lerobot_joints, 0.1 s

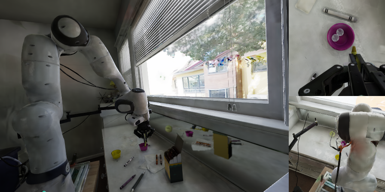R joints 13 5 9 -150 47 163 86, 433 182 88, 11 30 -95, 95 -30 2, 8. Camera 267 -531 415, 25 97 -6, 96 -26 -9
{"j1.pos": 13.4, "j2.pos": 4.6, "j3.pos": 9.3, "j4.pos": -150.1, "j5.pos": 47.5, "j6.pos": 162.8, "j7.pos": 85.7, "grip.pos": 9}

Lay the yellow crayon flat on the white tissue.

{"j1.pos": 7.7, "j2.pos": 8.6, "j3.pos": 6.0, "j4.pos": -148.8, "j5.pos": 55.2, "j6.pos": 161.4, "j7.pos": 72.0, "grip.pos": 0}
